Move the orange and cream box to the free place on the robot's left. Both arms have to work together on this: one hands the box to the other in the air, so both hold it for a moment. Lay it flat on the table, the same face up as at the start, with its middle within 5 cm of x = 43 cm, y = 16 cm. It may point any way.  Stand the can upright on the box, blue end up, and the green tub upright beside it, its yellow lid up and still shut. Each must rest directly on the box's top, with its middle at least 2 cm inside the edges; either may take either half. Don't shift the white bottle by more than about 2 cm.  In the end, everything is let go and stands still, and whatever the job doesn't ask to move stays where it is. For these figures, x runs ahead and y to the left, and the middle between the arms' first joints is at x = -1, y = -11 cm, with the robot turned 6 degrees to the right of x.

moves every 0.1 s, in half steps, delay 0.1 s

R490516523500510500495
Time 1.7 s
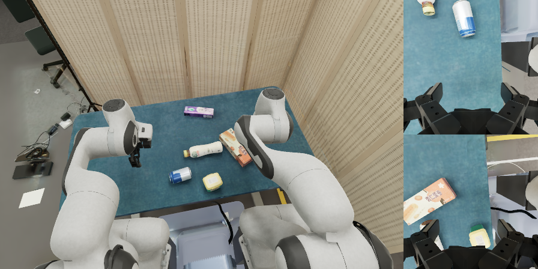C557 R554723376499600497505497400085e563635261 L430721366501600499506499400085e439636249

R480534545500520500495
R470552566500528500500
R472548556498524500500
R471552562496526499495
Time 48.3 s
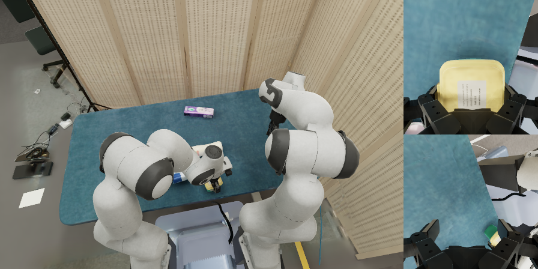C557 R576742399478589460475455414085e566631321 L509787362501600500538500408072e454635316

L500500500500500502460
L500500500500500502460
L500498502500500500460
L498498502500500500460
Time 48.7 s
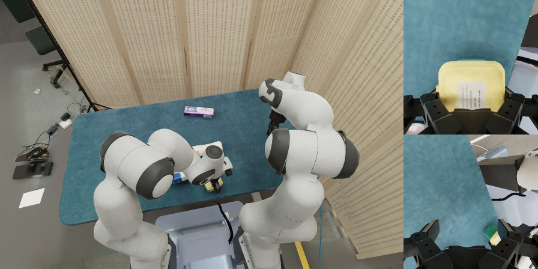C557 R576742399478589460475455414085e566631321 L509787362500600500538500408066e454635316

hold
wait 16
L500452498
L500408498
L487370502
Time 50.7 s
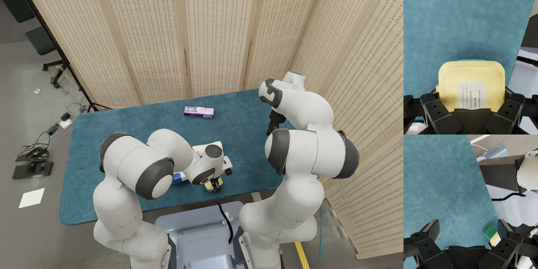C557 R576742399478589460475455414085e566631321 L509784362501600498538498408066e453634311

L474350510
L444380517
L421418523
L406456524
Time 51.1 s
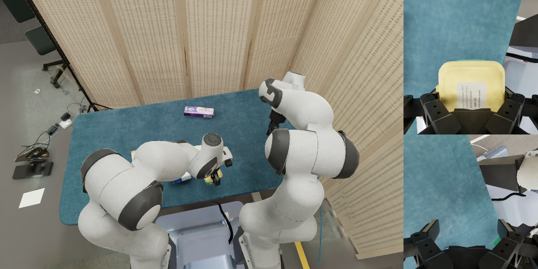C557 R576742399478589460475455414085e566631321 L505765366501600500538500407066e449629296

L398486525
L398500527
L402504527
L406504528
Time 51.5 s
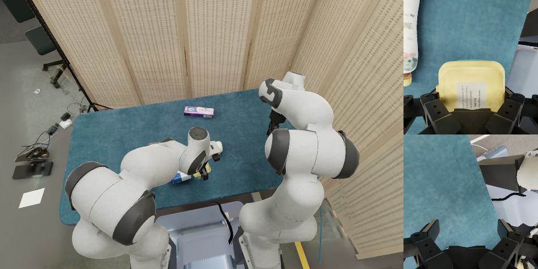C557 R576742399478589460475455414085e566631321 L492763370500600500538500407066e446628289

L408500528500502500490
L407500530
L407500530
L405500532
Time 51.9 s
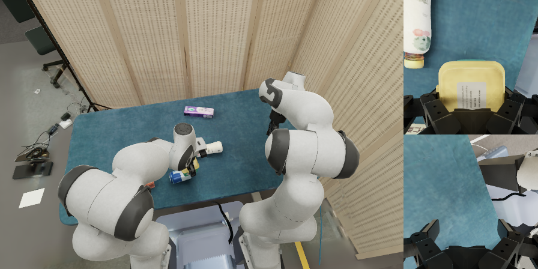C557 R576742399478589460475455414085e566631321 L478763374500600500537499407066e444628289

L405500534
L405500534
L402502536
L404502536
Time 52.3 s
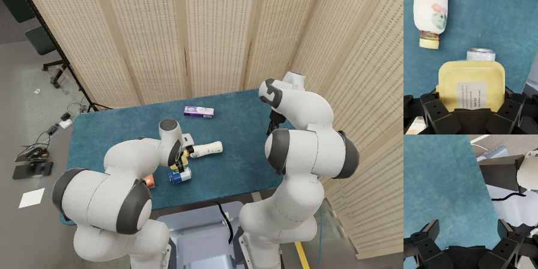C557 R576742399478589460475455414085e566631321 L464763379501600500538499407066e442628290

L404502538
L406504540
L405506544
L407508546
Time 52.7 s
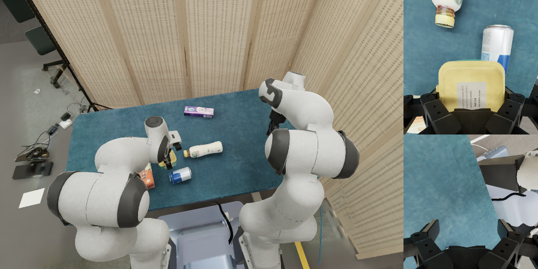C557 R576742399478589460475455414085e566631321 L448762384501600501538500407066e440628291

L406510548
L406512550
L404514550497504504490
L402514550
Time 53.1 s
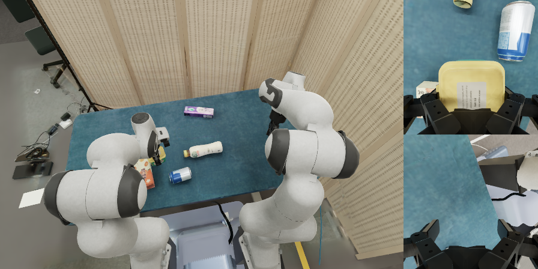C557 R576742399478589460475455414085e566631321 L436762388501600502537501407066e438628294

L402514548
L402514548
L402516548
L405516546495502503490
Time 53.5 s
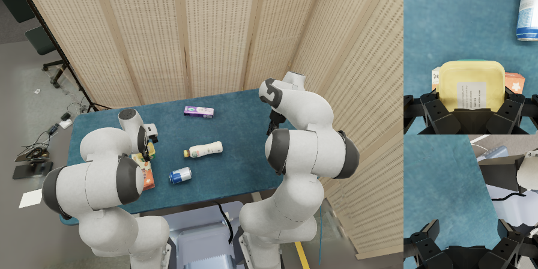C557 R576742399478589460475455414085e566631321 L421762395501600502537502407066e435629300

L429516536495502503490
L444530531495502503490
L457540525495504503490
L462546522495504503490
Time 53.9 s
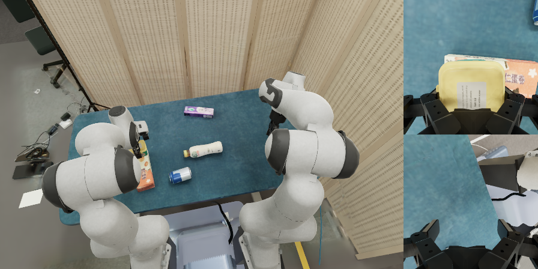C557 R576742399478589460475455414085e566631321 L412763398501600502536501407066e432630305

L464546522
L466540522
L474538522
L480536521
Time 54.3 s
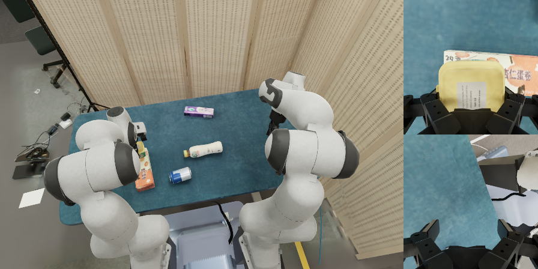C557 R576742399478589460475455414085e566631321 L409767398501600499535499407066e431631310

L484536520
L487536518
L487536518
L487534516
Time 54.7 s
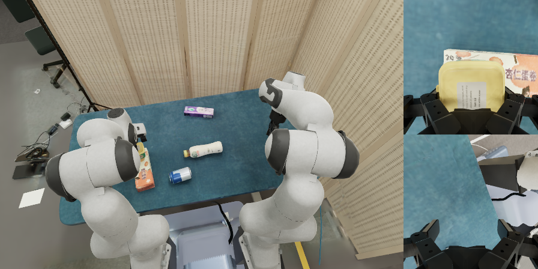C557 R576742399478589460475455414085e566631321 L409770399501600499535499406066e430632312

L487526516
L487522516
L487516516
L489514516
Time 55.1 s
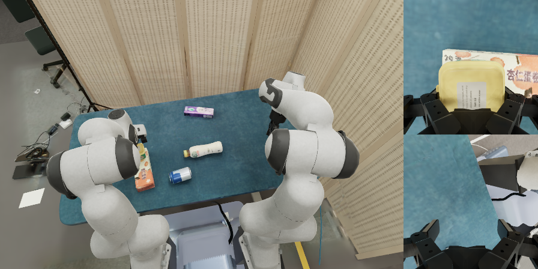C557 R576742399478589460475455414085e566631321 L409772399501600499535498406066e430633314

L489514516
L489514516
L490514512
L490512508
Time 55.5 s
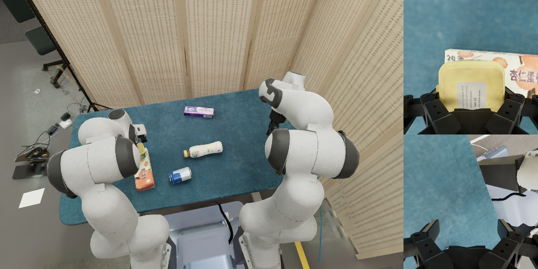C557 R576742399478589460475455414085e566631321 L408773400501600500535500406066e429633315

L495508505
hold
hold
L502496500
